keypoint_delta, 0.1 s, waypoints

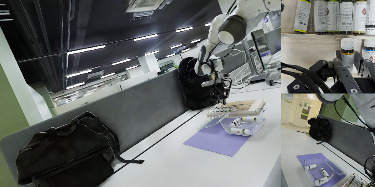R 492 333 984, -16 98 -13, -59 1 81, 23. Camera 377, -2 5 100, 93 38 0

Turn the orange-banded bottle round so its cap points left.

R495515503499503532526502495
